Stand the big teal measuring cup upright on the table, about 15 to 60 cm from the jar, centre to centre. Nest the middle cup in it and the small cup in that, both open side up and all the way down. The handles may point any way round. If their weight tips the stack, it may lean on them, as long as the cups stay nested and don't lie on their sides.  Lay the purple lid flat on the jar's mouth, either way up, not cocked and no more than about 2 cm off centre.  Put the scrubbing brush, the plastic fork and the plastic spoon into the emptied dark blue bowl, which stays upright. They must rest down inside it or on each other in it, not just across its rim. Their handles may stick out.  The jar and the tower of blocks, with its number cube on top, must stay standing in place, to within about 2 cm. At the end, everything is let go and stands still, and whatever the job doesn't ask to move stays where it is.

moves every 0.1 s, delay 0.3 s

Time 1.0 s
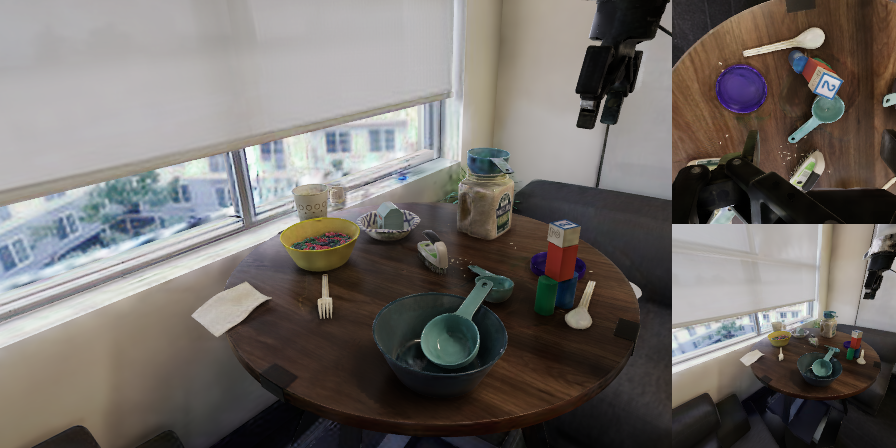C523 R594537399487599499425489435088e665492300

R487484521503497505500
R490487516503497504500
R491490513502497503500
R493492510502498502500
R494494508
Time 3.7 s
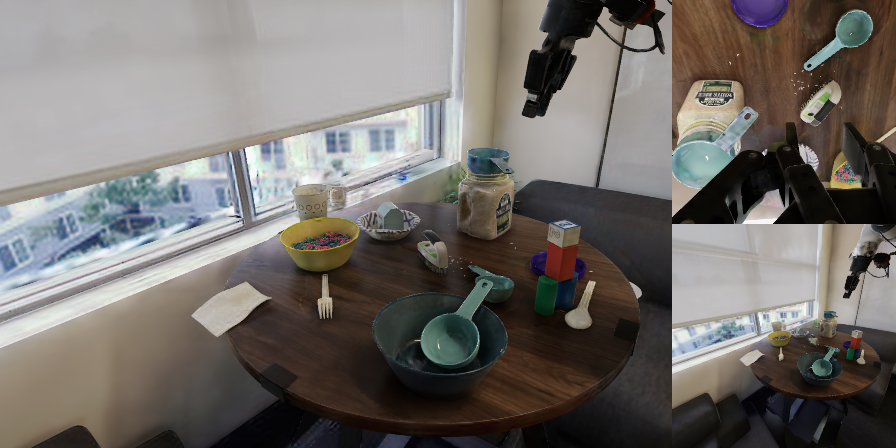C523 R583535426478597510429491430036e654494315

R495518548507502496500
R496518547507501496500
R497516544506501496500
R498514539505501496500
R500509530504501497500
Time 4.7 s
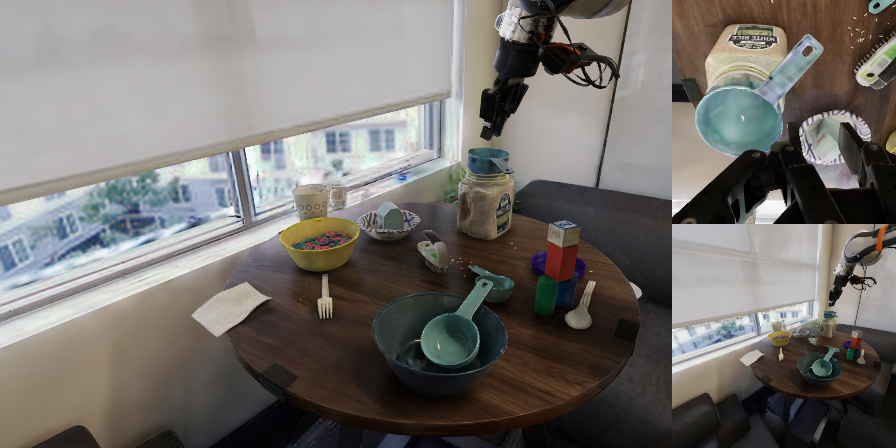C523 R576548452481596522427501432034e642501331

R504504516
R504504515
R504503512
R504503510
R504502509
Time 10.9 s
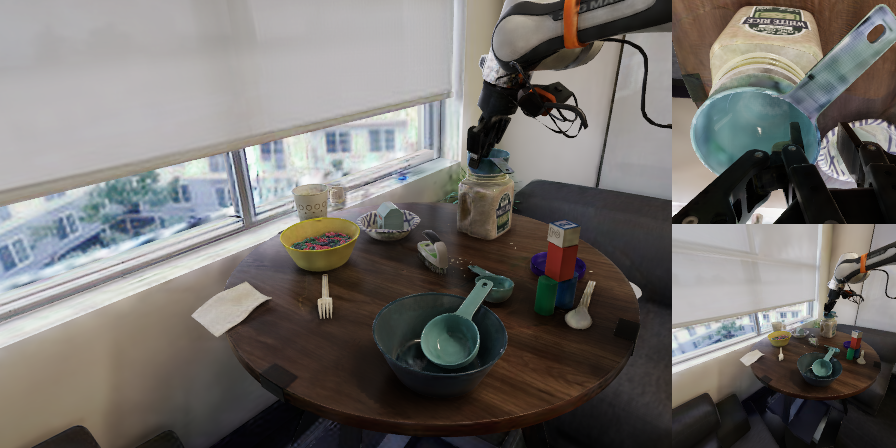C523 R575565464483595525428506431027e638506339

R499501500499500500495
R498502499
R498502499
R499502498
R499502498
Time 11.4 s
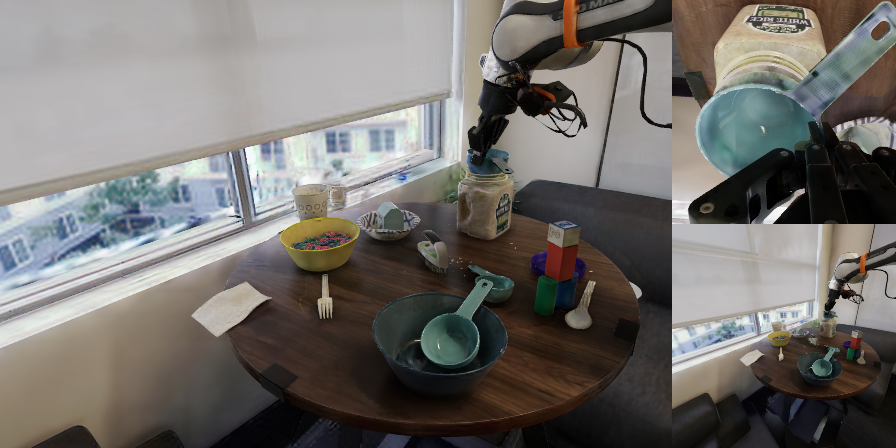C523 R575565464483595526428506431005e638507339

R499502498
R499502498
R499497498
R499491498
R499481499
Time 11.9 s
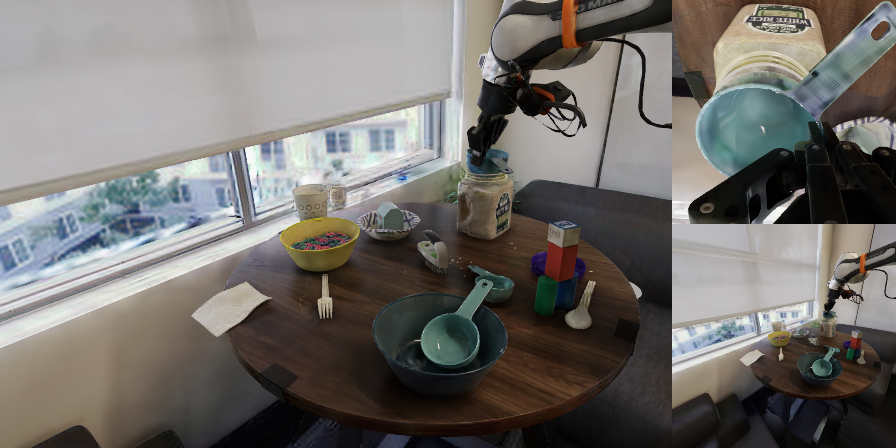C523 R575565464484595525428506431005e638507339

R499471499
R500467500
R502468501
R504477502
R505486503
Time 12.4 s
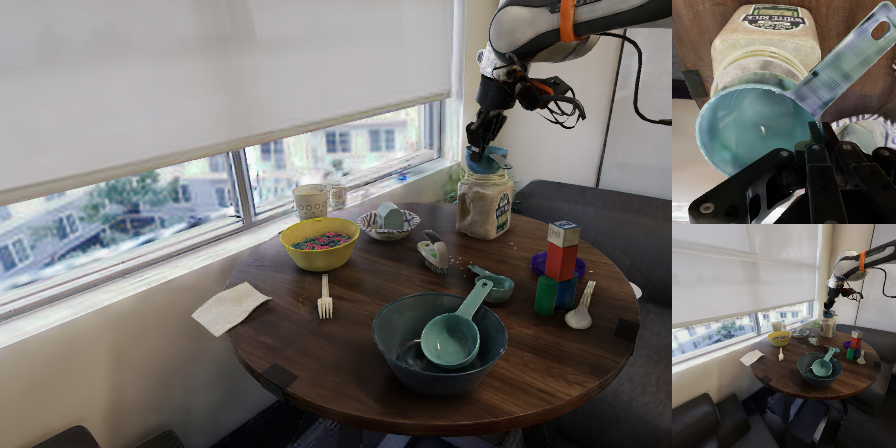C523 R574561464483596524428505431005e637508340

R505492503
R506494503
R506494503
R507494502
R506495501
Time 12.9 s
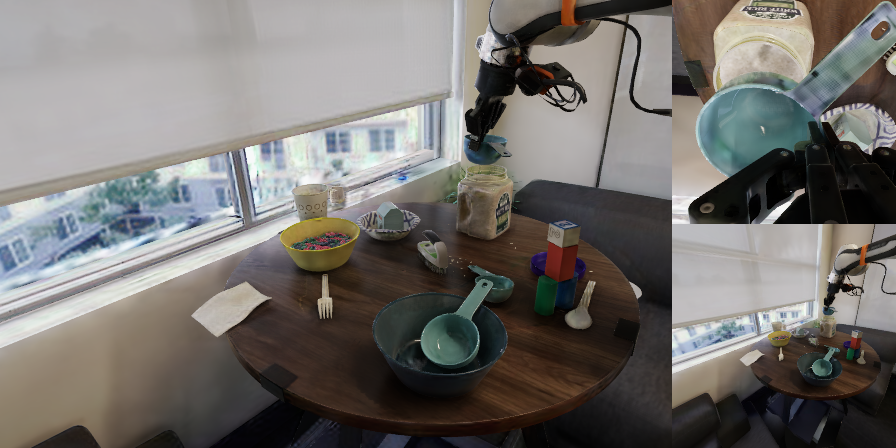C523 R573556463483596524428505430005e637508340

R504497500
R502498499
R501499498
R501499498
R501500498
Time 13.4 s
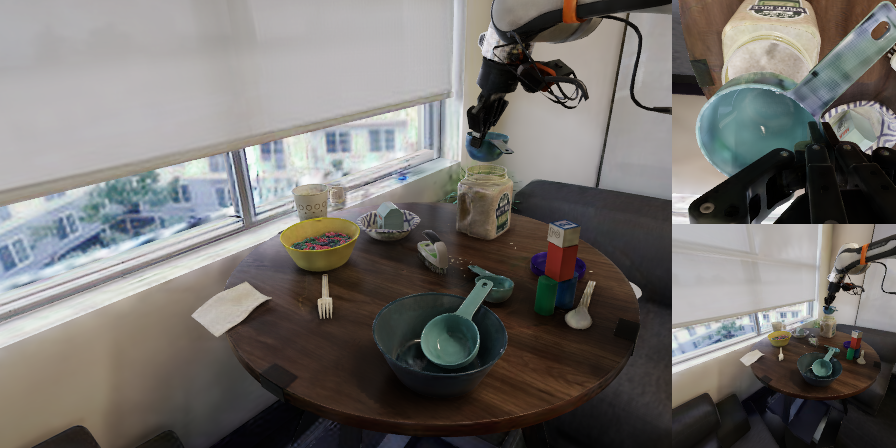C523 R574555465483595524428505431005e637508341

R501500498
R501500498
R501500498
R500500498
R500500498
R501500498
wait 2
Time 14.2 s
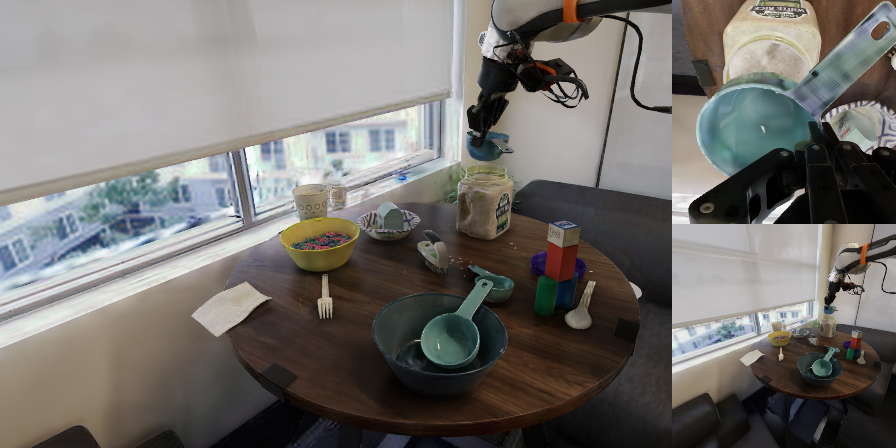C523 R574554464484595525428505431005e637508341

hold
hold
hold
hold
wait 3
R492499495
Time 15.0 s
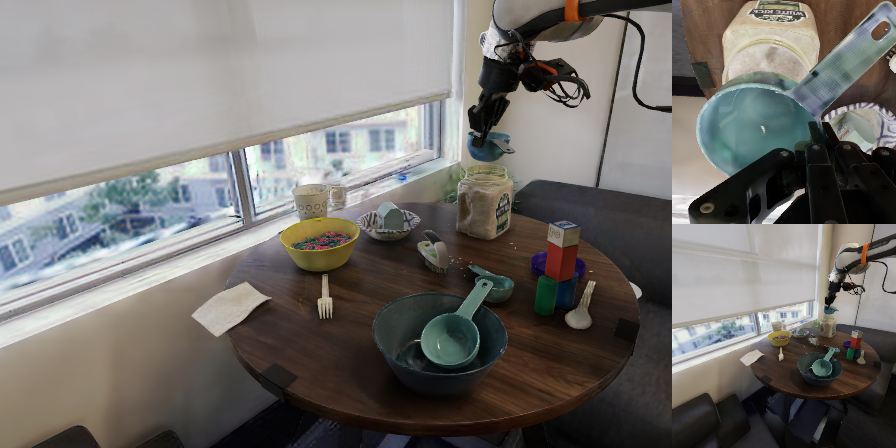C523 R574555464484596524428505431005e637508340

R485499488
R475498479500501500496
R468497472500502499496
R464497469
R463498467500504499496
R465499468500505499496
R466500468499506498496
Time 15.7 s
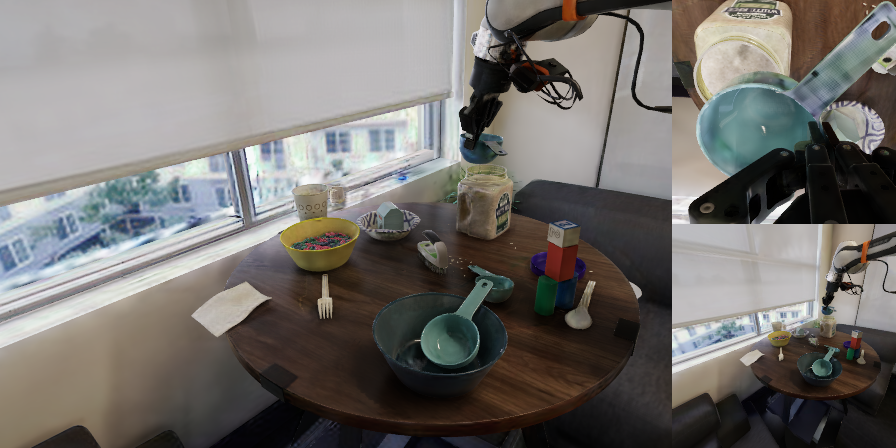C523 R567554458484596524427505432005e636507338

R476500477499505498496
R476502476499505498496
R475504476499505498496
R471505472498506498496
R476505477499505498496
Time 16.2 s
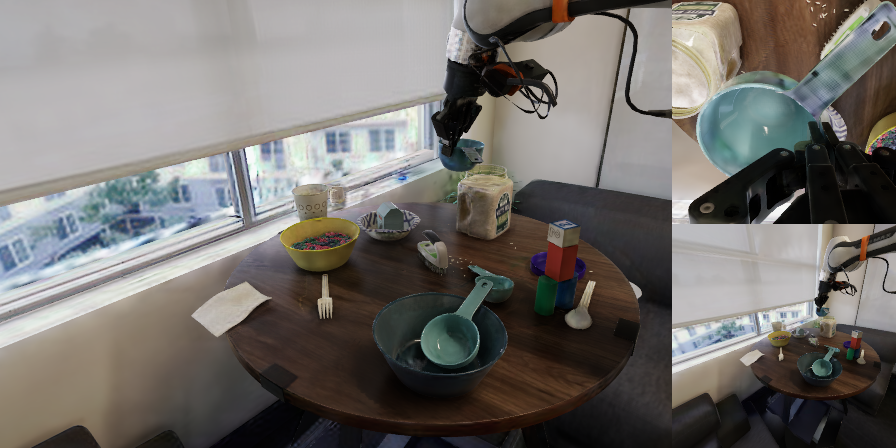C523 R553554446486596524424506435005e633506334

R475509478499505498496
R474515478499506498496
R471520476498506498496
R476518482499505498496
R475522483499505497496
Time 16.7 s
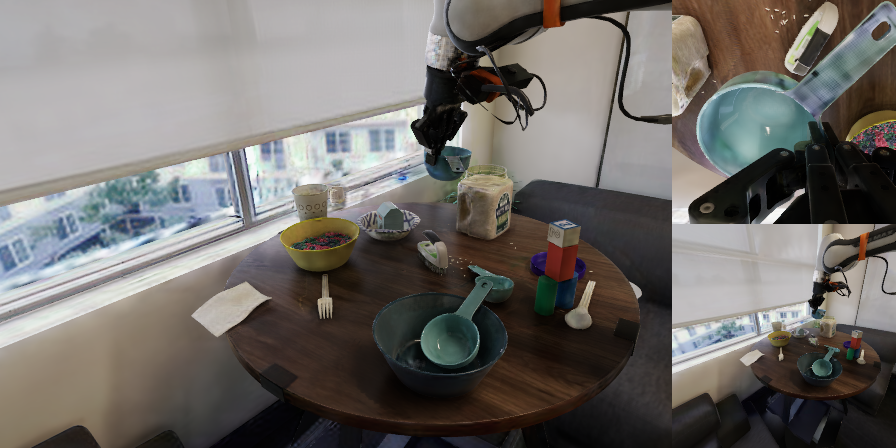C523 R543555436489596524420506440005e630506331

R475526484499506497496
R472530482499506497496
R477525486499505498496
R476527486500505498496
R475529486500506498496
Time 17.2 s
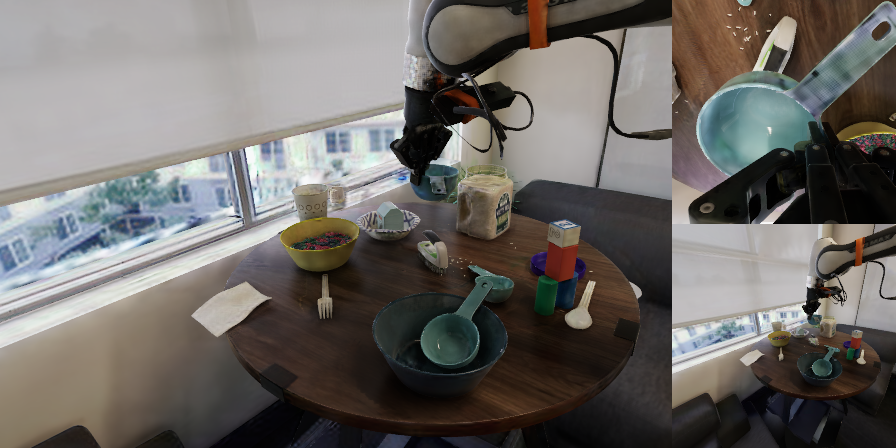C523 R534562427493597522417506445005e626507330

R473533485500506499496
R476527489501505499496
R475529490501504499496
R474531489501505499496
R471535487501505499496
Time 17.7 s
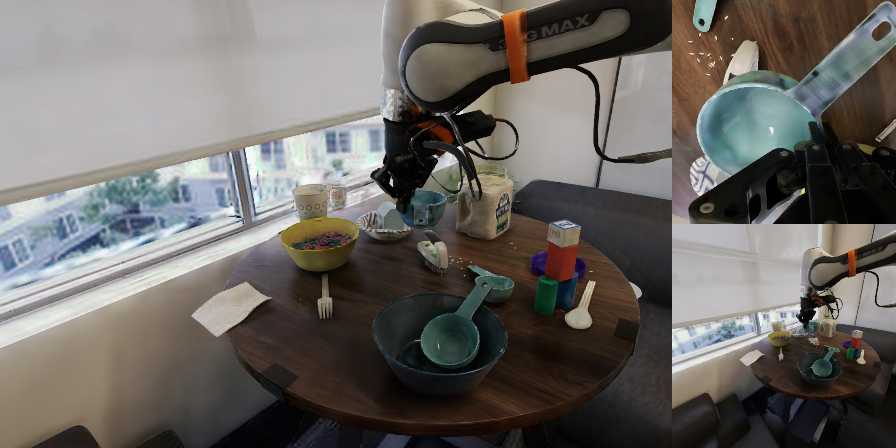C523 R527572419497598521414508450005e622509329

R475529491501504500496
R476530492501503500496
R478529494502503500496
R480528494502503500496
R483522497
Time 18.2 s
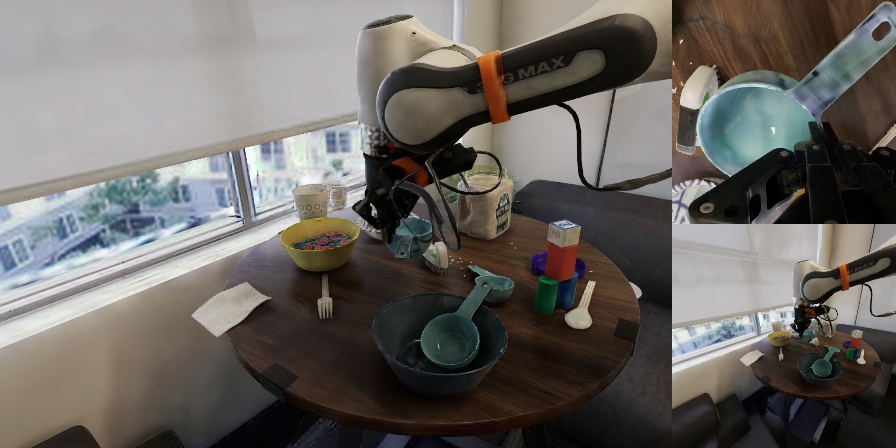C523 R519582412500598520411509455005e617512328

R486521499
R488518501
R490518502
R491517502
R492516503
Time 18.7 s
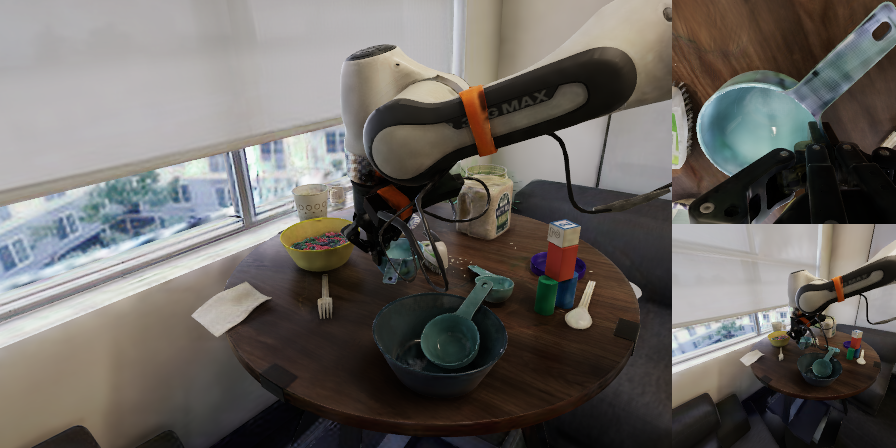C523 R514591409501598520410510457005e613515328

R493514503
R493514504
R494511504
R494511504
R494510504
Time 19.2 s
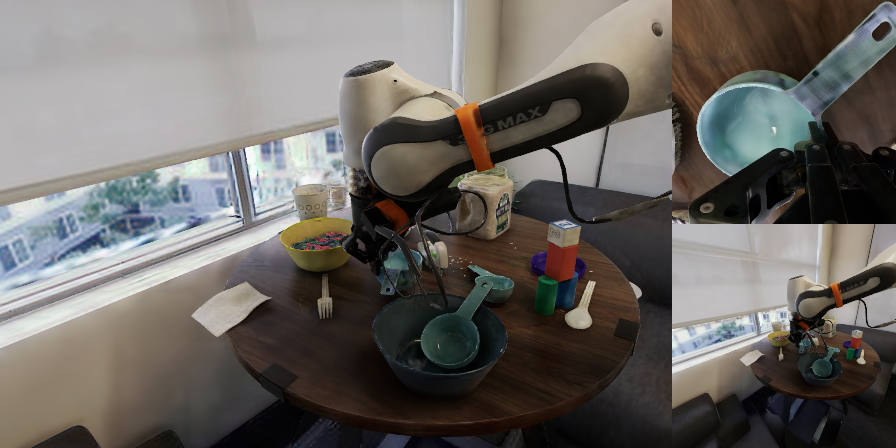C523 R514595409501598520410510457005e612516328

R494509504
R494507504
R493506504
R493505504
R493505504
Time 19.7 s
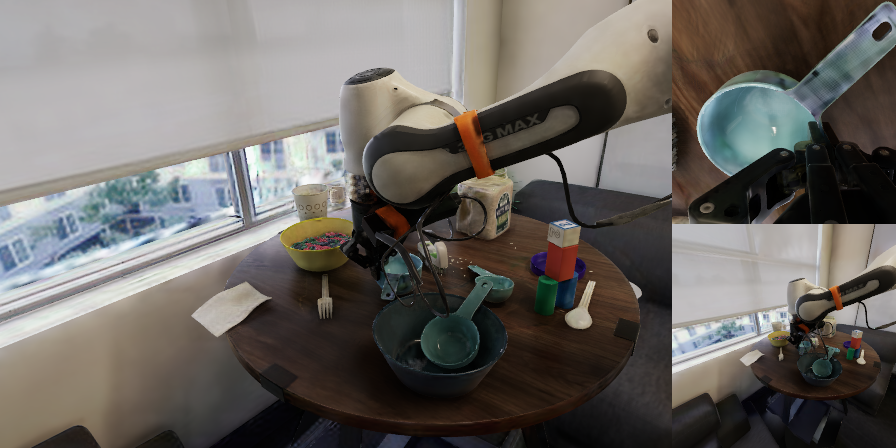C523 R514597409501598520410510457005e612516329

R494504504
R496503504
R496503504
R497503503
R498503503
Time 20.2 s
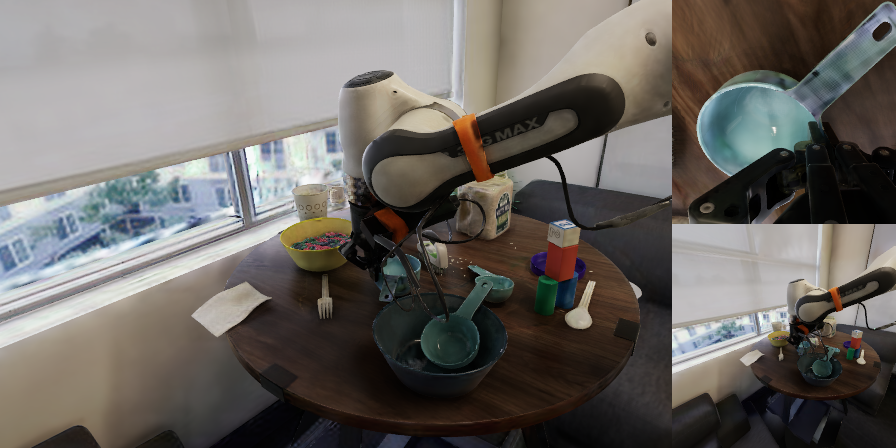C523 R513598409501598521410510457005e612516329

R498503502500500500518
R499503502500500500518
R499502501499500500517
R500499500499500500508
R500495499
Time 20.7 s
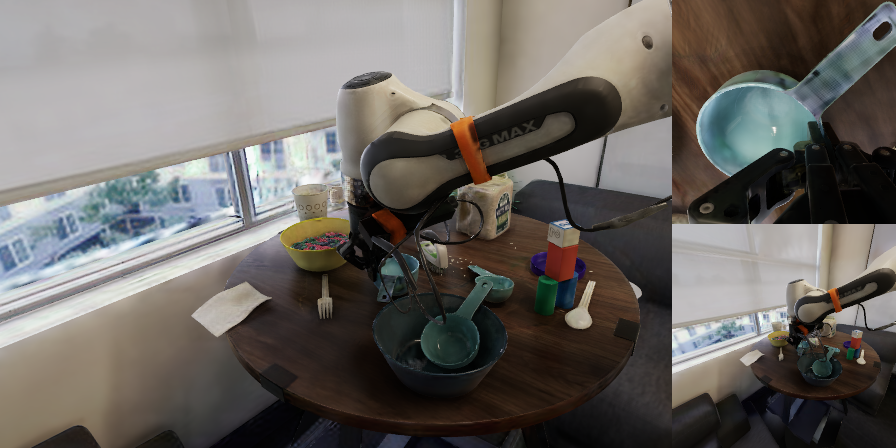C523 R512598409501598522410510457010e611517329

R501494498
R502495497
R503497497
R504498496
R504498497
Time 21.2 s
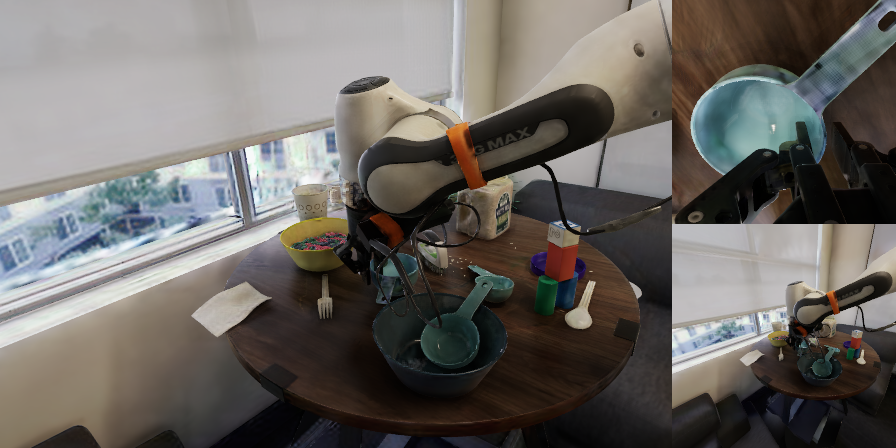C523 R511599410500597522410510457023e610518329

R504498497
R504498498
R503499498
R502500499
hold
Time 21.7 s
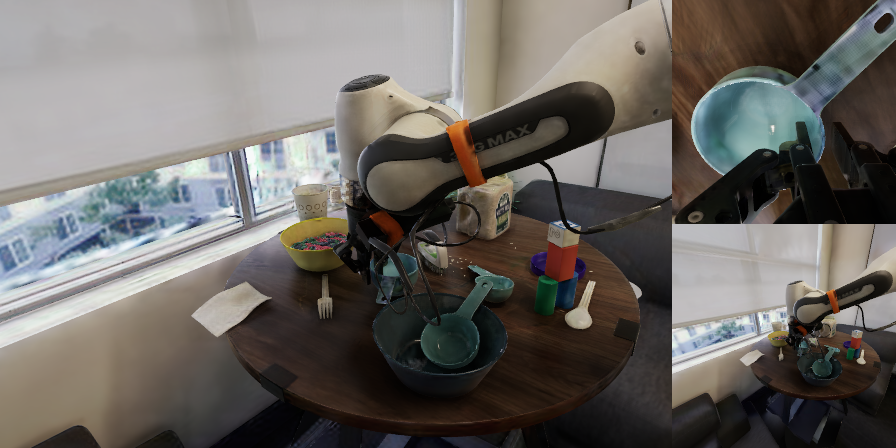C523 R511599410500598521410510458023e610518329

hold
hold
hold
hold
hold
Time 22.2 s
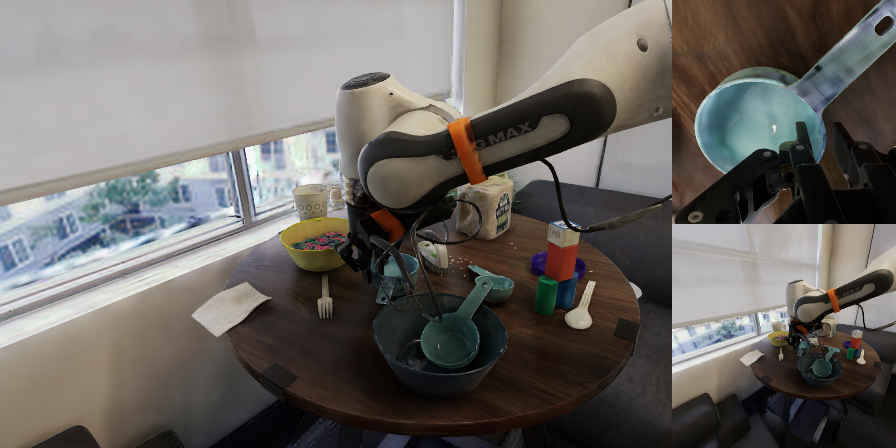C523 R512598410501598521410510457023e611518329

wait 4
R499495500
R499492500
R499478500
R499465499
R504455495500505500500
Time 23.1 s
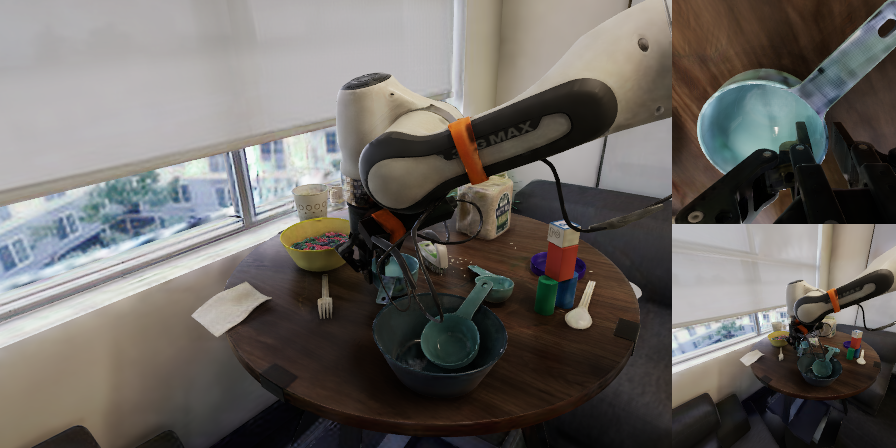C523 R512598410501598521410510457023e611517329

R507450491500510501500
R511456487501518501524
R513464483501523501524
R515472481502527501521
R516478481503528501512
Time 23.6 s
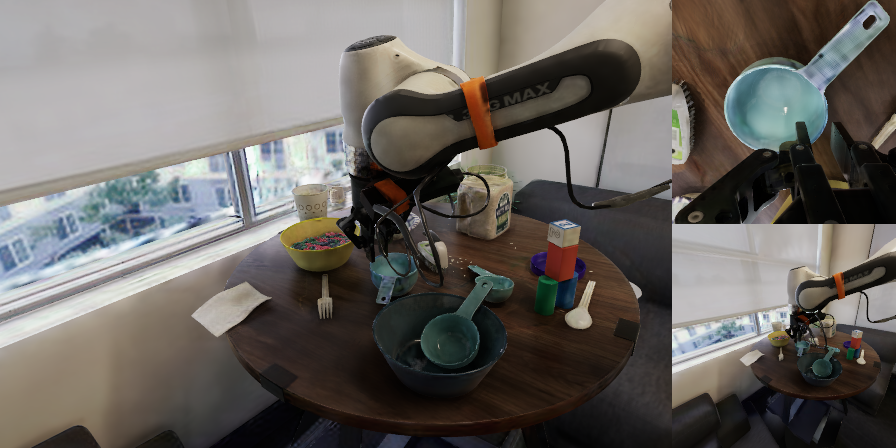C523 R514585408500598521408509461024e614514327

R520483481504529501500
R523485481504529500500
R526487480505529500500
R528489479505529500500
R529493478506528500500
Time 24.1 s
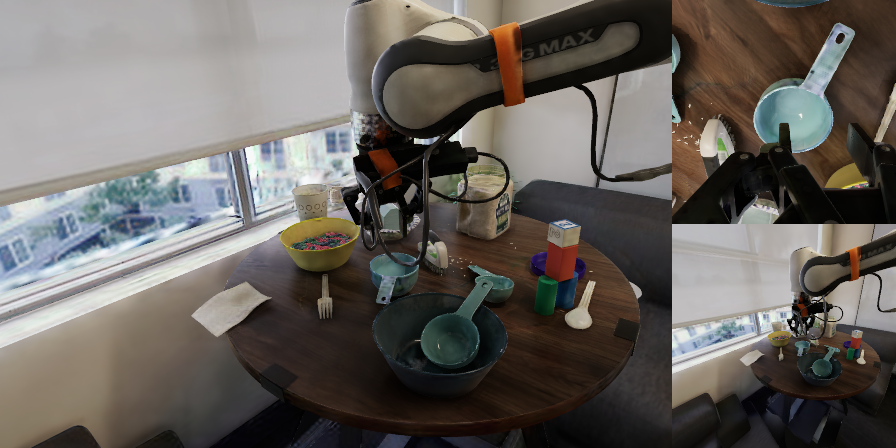C523 R519575401504598520401505491046e618509322

R530495478506528500500
R530498478506528501500
R530500478506529501500
R530502478507529501500
R530503478507528501500
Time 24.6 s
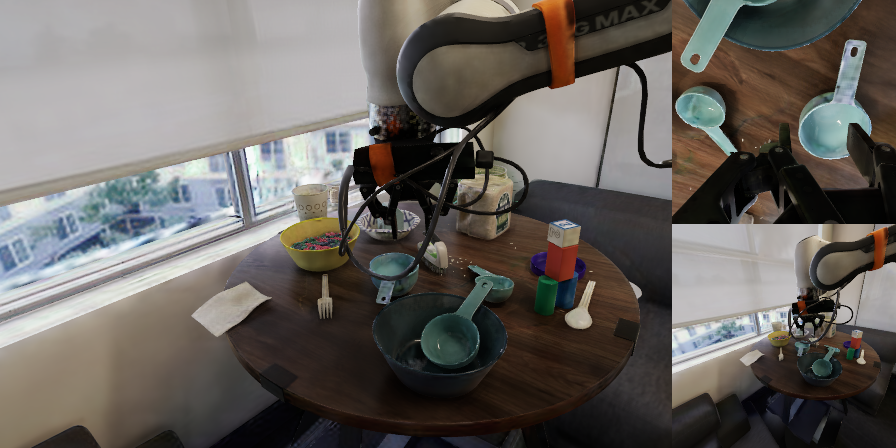C523 R528571393509597521403504525046e625503317

R529504477507527501500
R528504479507525501500
R522503484507520501500
R519502487506515500500
R516502490506512500500
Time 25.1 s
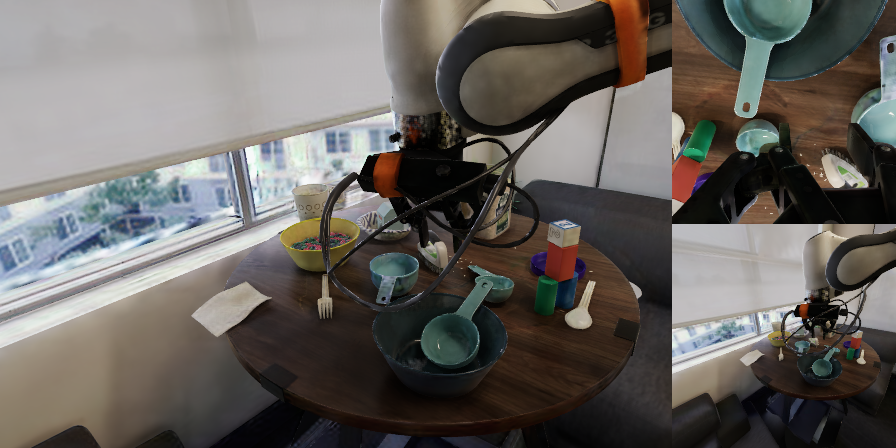C523 R537573384514597521417500555046e633498312

R514501492505510500500
R511501494505508501500
R508500495505506501500
R506499497505505501500
R504499497505504501500
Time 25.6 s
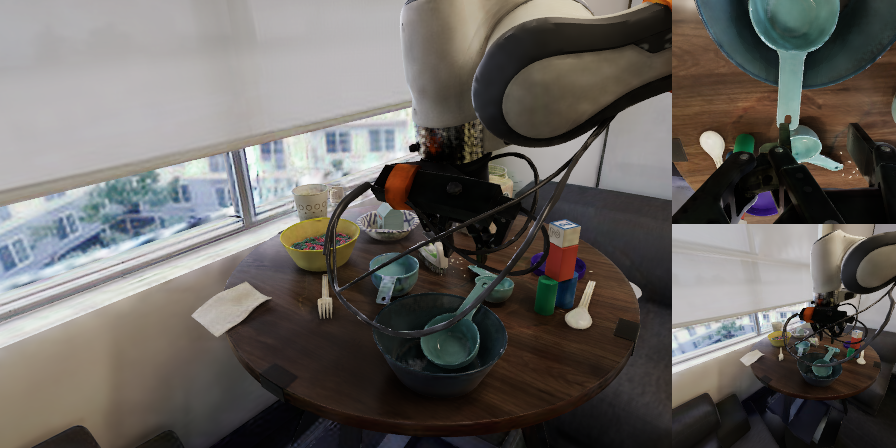C523 R544575378517596521427498568046e639496309

R501498499504503501500
R500498500504502501500
R499498501504502501500
R498498502504502501500
R496498502505502501500
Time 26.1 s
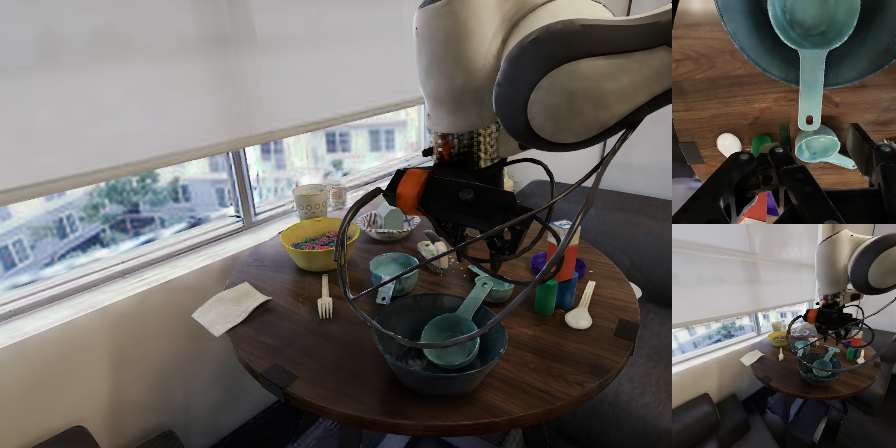C523 R547576375519596521429499571046e642495308

R495497503505502501500
R494497503505502502500
R494497504504502502500
R494497504504501502500
R495497504504501501500
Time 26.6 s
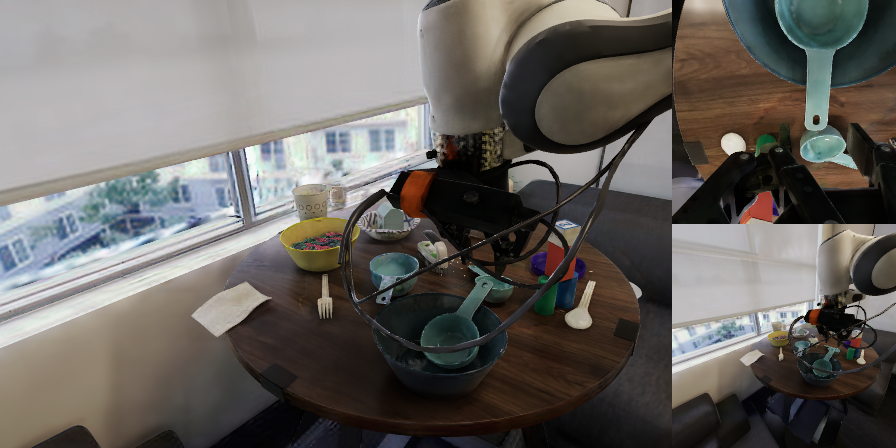C523 R549576374519596521429499571046e643494308

R497498502
R498499501
hold
hold
hold
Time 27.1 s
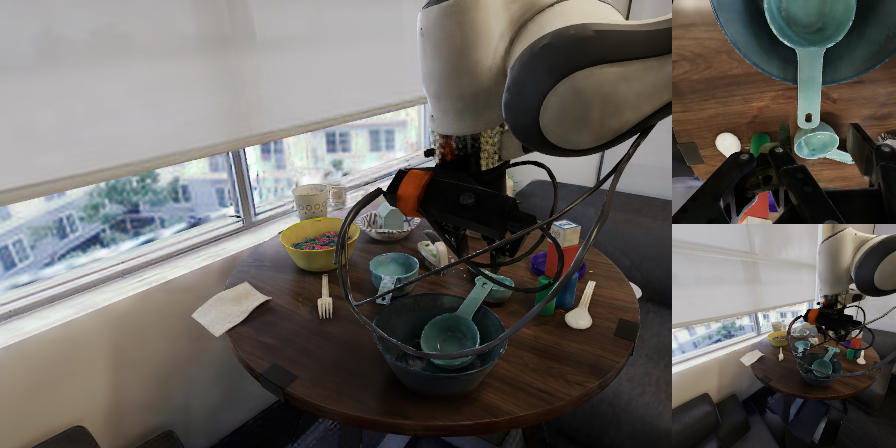C523 R547575375518595524430495572046e643494308

hold
R503512505
R505521507
R507527509
R506521508
R505519507
R503516507
